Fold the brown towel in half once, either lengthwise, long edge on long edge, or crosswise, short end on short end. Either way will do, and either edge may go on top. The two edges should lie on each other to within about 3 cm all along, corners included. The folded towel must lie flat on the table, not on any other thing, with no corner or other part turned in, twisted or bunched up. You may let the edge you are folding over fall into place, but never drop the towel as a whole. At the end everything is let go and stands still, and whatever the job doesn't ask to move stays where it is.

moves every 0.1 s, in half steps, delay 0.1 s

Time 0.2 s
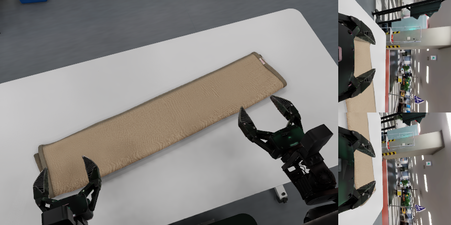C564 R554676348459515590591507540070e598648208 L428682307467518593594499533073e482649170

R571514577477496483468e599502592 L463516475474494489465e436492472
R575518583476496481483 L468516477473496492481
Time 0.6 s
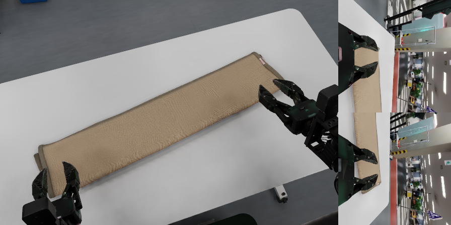C564 R568683363459538583591504542039e613648226 L421689302466541585593498538039e473648167

R574530585475496482500 L461520480474492491500e431502513
R571540582475496482500 L463526484473494492500
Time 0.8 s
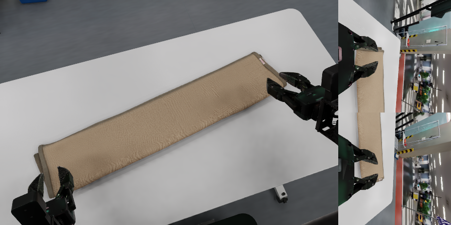C564 R575687371461549578590503544038e617647238 L417692299466551579591498541039e468649169

R570544579473498482500 L467530485474494491500
R557548564474498484500 L471524492478494490500
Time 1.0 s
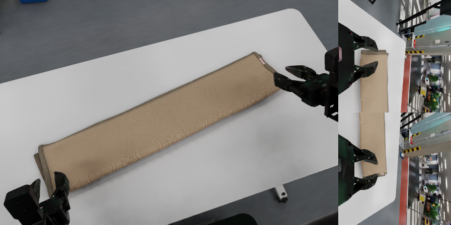C564 R583693378464559572590501544038e619644250 L415696297467561572590499543039e464650173

R547544558478498486500 L475522493480494491500e460508541
R531538538484498491500 L482518496485496495500e461502529
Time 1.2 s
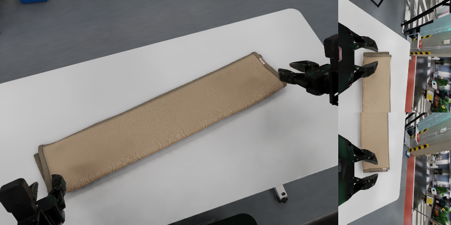C564 R588698384466567566589500545038e620641259 L413699296468567566589499545039e461651177

R519524526490498493500 L482512496489498500500
R508514512495498496500 L495508498495498498500
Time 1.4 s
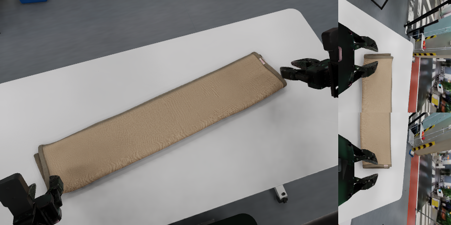C564 R590700387467570563589500546038e620639264 L412700295468570563589500545039e458651179

R502502505 L496502500
hold
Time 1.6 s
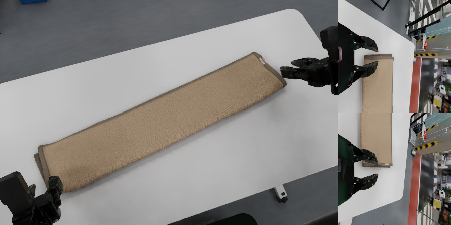C564 R590701387468570563589500546038e620638266 L411700295467571563589500546039e458651180

hold
hold
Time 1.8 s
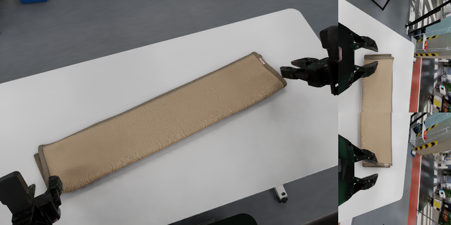C564 R590700387468570563589500546038e619639266 L411700295467571563589500546039e458651180

R489520500 L493520506
R480536500 L487536510
R476540496 L490540509
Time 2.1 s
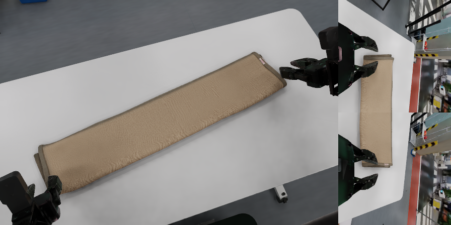C564 R588704387468570563589499546038e618639266 L409704296467571563589500546039e457651180

R487520499 L496522505e479494497
R495516502 L498518504e478492495
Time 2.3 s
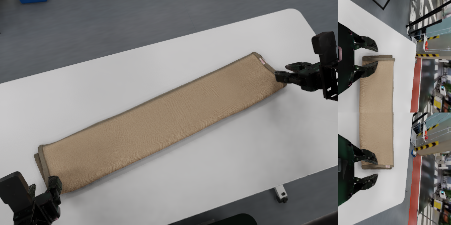C564 R587707387467571563589500546038e617640266 L409706297467571563589500546039e455651180

R497518503500502500500 L497522501
R494522499 L503526499
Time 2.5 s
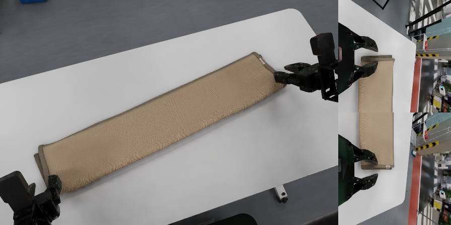C564 R587709387468571563589500546038e616640266 L408708297467570563589500546039e454651180

R496516500 L503520499
R497514501 L500516500
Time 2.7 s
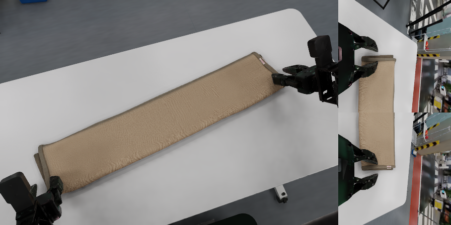C564 R586710387468571563589500546038e615641266 L408710297467571563589500546039e454651180

R497514501 L500516500
R496514500 L500516500500502500500e486494496
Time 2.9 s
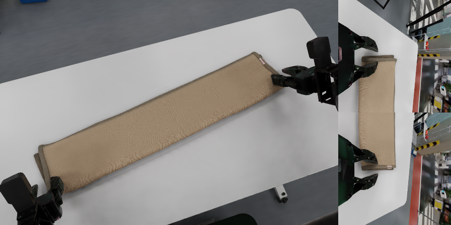C564 R586712387468571563589500546038e615641266 L408711297467571563589500546039e454650180

R497512503 L502514501e485494495
R497508501 L502512496
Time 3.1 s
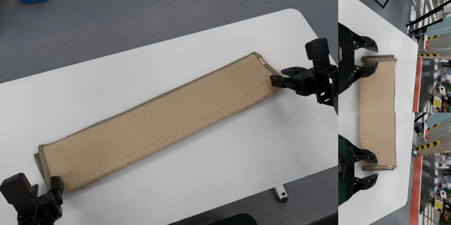C564 R586713387468571563589500546038e614641266 L408712298467570563589500546039e453650180

L502510496
L502508495
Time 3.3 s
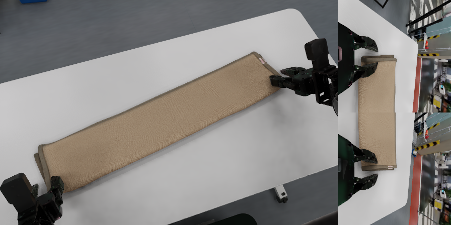C564 R586713387468571563589500546038e614641267 L408712298467570564589500546039e452650180

L502508495
L502506495
L502506495
L502506495
L503506497
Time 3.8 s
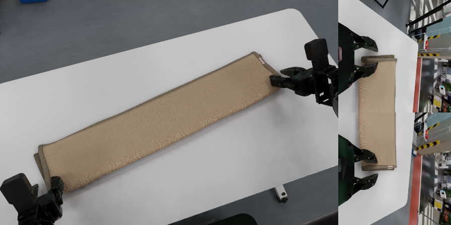C564 R586713387468571563589500545038e614641267 L408713298467570563589500546039e452650180

L503504497
L503504499
